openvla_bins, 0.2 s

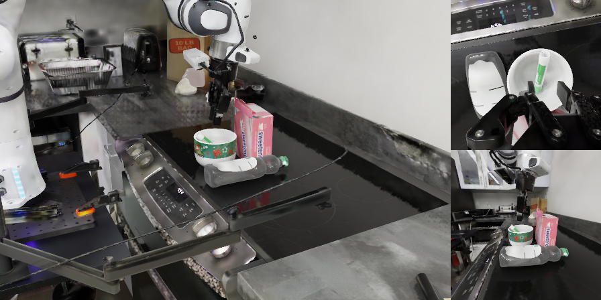R -28 -87 1330, -17 92 34, -28 -38 88, 39. Camera 584, 0 -92 -39

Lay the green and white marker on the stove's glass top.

124 147 137 128 128 128 114
